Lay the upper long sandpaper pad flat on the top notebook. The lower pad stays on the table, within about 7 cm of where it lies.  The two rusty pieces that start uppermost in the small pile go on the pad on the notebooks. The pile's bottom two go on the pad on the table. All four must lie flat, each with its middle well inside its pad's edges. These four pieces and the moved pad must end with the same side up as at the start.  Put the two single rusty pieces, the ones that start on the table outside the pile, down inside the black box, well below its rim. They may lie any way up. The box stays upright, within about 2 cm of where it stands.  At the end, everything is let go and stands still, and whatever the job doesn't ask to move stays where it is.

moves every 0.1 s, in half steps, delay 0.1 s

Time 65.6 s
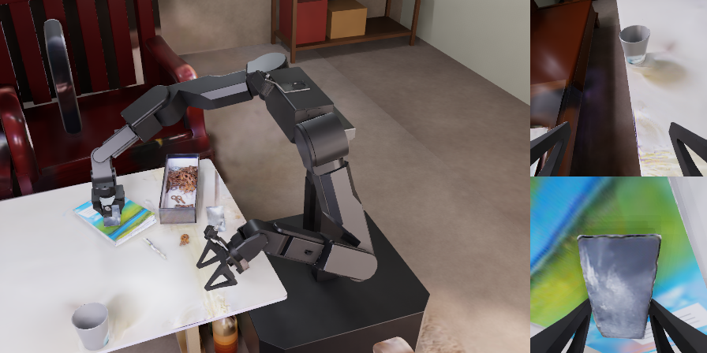C534 R375799631497599513402500479056e421704660 L463760515421553467471515594099e570770538

hold
R502500501500500500533
R500500500500500500533
R503500499498500499524
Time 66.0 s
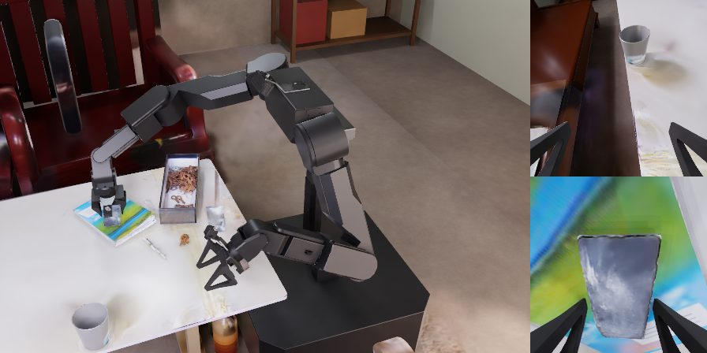C534 R375799632497599513402500479083e421704660 L463760515421553467471515594099e570770538

R500500500500500500506
hold
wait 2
R500472500
R500446500
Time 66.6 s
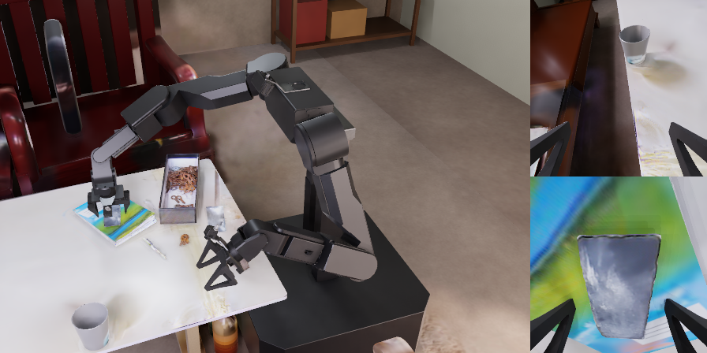C534 R375799632498599515402501480088e421702663 L463760515421553467471515594099e570770538

R519420485494494500495
R524398476491492503495
R548422461489486501490
R564458451490482499490
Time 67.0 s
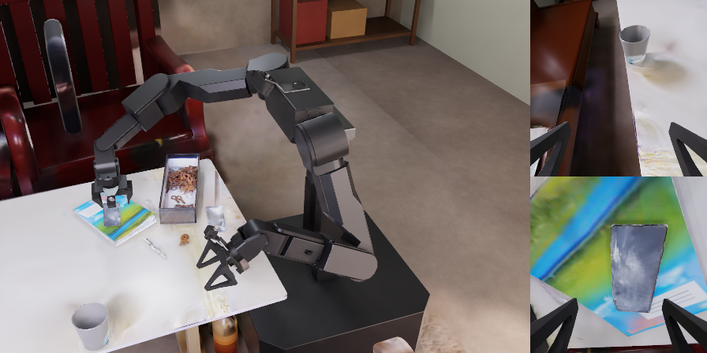C534 R381786631497599514403500477080e420697671 L463760515421553467471515594099e570770538

R573478450490482497490
R546482467492488499490e505502525
R542484476494490500490e504504527
R548488474494492500490
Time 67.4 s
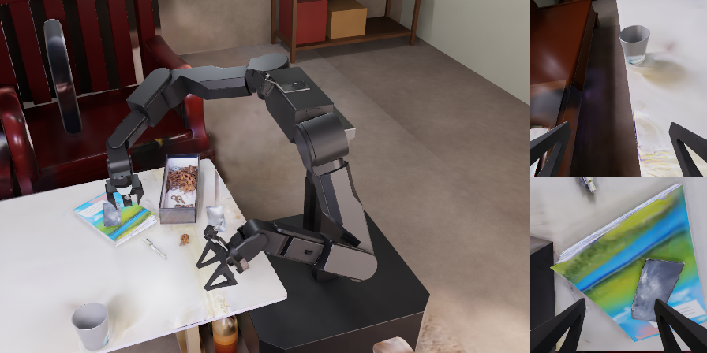C534 R391783624496599510405499469063e421696676 L463760515421553467471515594099e570770538

R576496466495488496490
R555496474495490496490
R550494474495490496490
R550492474494494498490
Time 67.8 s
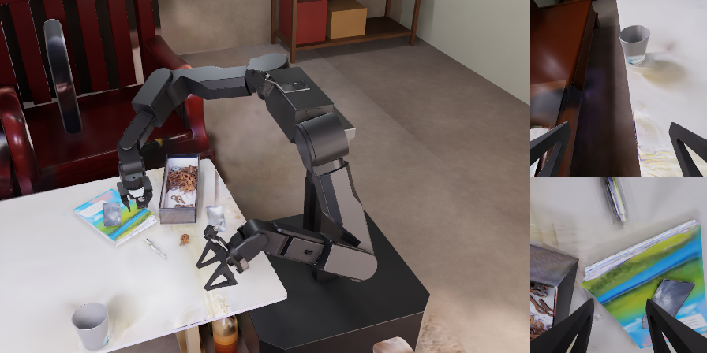C534 R401783619497600509407500463047e421697678 L463760515421553467471515594099e570770538

R573494463492490498493
R552496475495492496500
R552494477495490496500
R553494471496492499500
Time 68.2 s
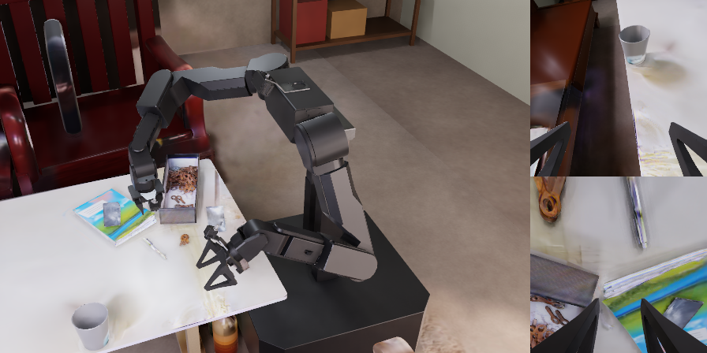C534 R411783614497600506409500459040e421698678 L463760515421553467471515594099e570770538

R576494461495486496500
R553496471495490496500
R553496467494490498500
R557498466494490498500
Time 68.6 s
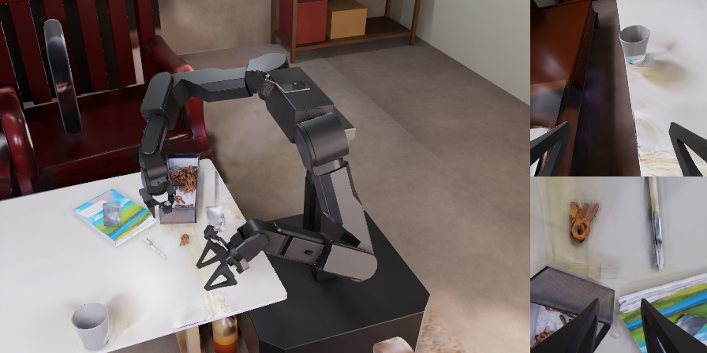C534 R421784610498600505411500455040e421701676 L463760515421553467471515594099e570770538

R579500458493486496500
R553496467495490496500
R547504471494488498500
R548514469494490500500
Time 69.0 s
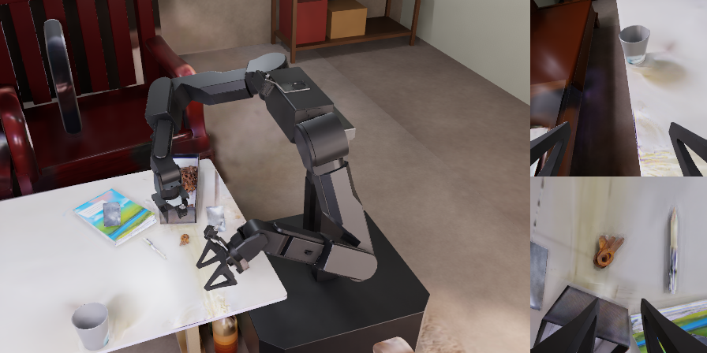C534 R431785605499600502414500449040e421704673 L463760515421553467471515594099e570770538

R559518468495488496500
R550526474497488497500e502520469
R525528483e502516475
R516532495
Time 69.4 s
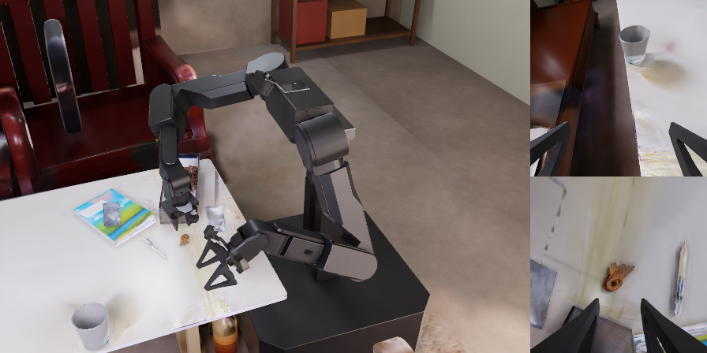C534 R440789600499600500417499444040e422708669 L463760515421553467471515594099e570770538

R514528494
R506518496
R499516496
R496516499
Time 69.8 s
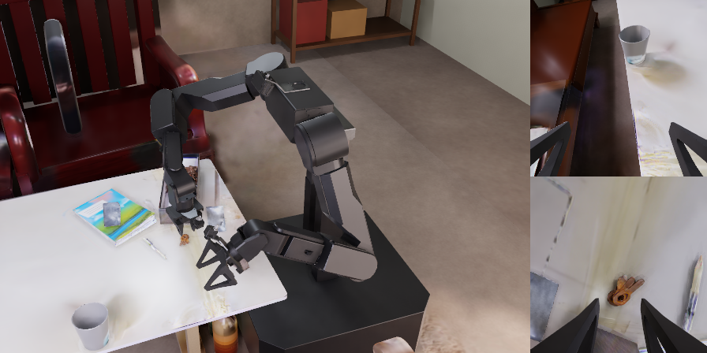C534 R442793599500600499417500444040e422711667 L463760515421553467471515594099e570770538

R497518501
R498518499
R497518497
R499516497
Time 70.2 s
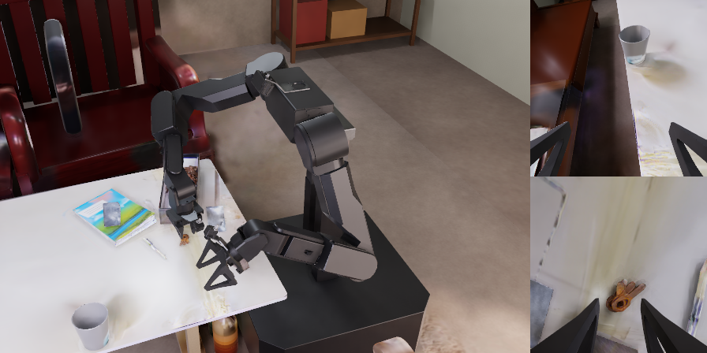C534 R442796599500600499417500444040e423712667 L463760515421553467471515594099e570770538

R498510499
R496504499
R496502499
R496502499
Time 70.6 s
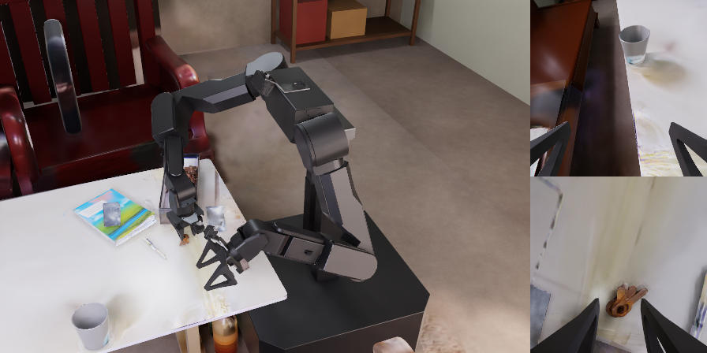C534 R442798600500600500417500444040e423713666 L463760515421553467471515594099e570770538

R496502499
hold
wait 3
R500506500500498500495
R502512501501498498495
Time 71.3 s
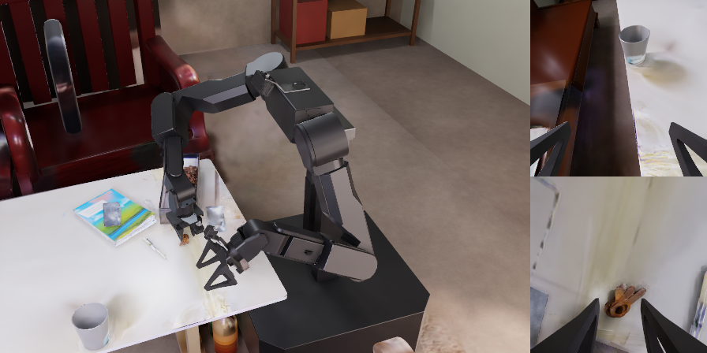C534 R442798599500600499417499444038e423713666 L463760515421553467471515594099e570770538

R504510501501500498490
R503510503500500500490
R501512503500500500490
R501512503501500498495
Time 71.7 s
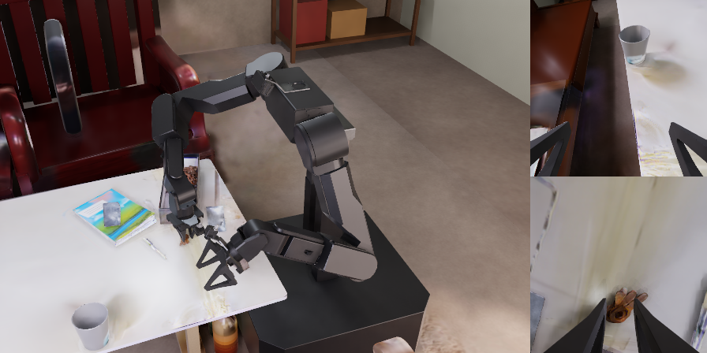C534 R442800599500600499418500443024e423714665 L463760515421553467471515594099e570770538

R501512503
R500508500
R502506501
hold
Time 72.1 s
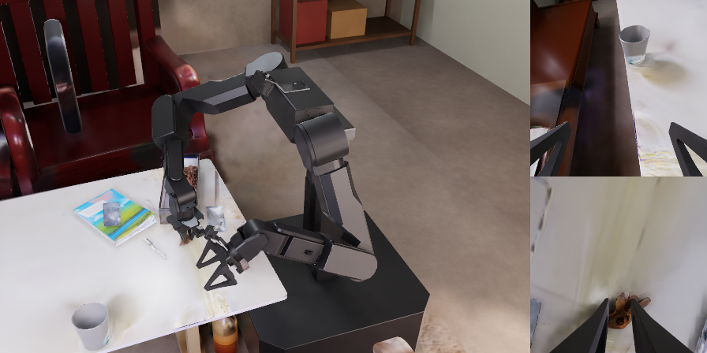C534 R442802600500600500418500443022e423715665 L463760515421553467471515594099e570770538

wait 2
R500500500
R498502499
R498502499500500500495
R500500500500500500495
R500500500500500500490
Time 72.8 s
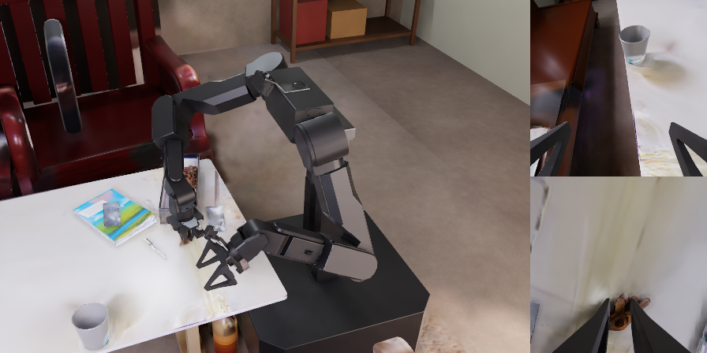C534 R442802600500600500417500444017e424715665 L463760515421553467471515594099e570770538

R501500498500500500492
R500500500500500500494
R500500500500500500495
R500500500500500500495
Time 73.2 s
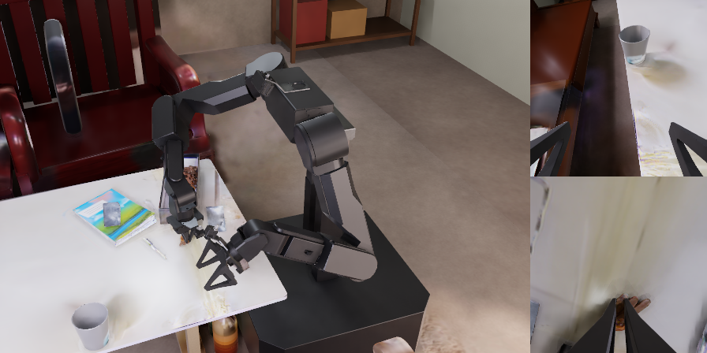C534 R442802599500600500417500443007e424715665 L463760515421553467471515594099e570770538

R500500500500500500495
R500500500500500500505
hold
R500488500
R500478500
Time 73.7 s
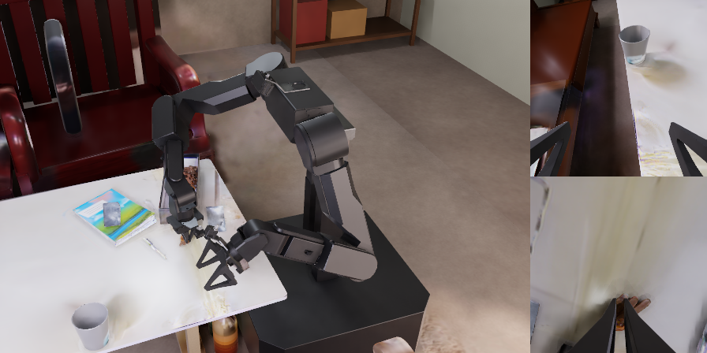C534 R442802600500600500417500443007e424715665 L463760515421553467471515594099e570770538

R499472497
R499468497
R492474498
R487478496
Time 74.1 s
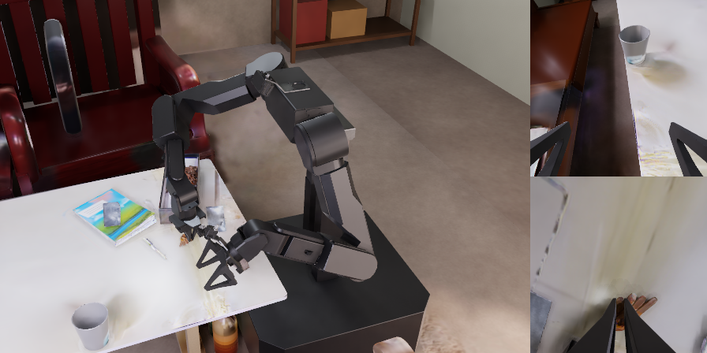C534 R444800600502600501418502442007e423715665 L463760515421553467471515594099e570770538

R486484498
R486484498
R486484498
R486484498
R488486498
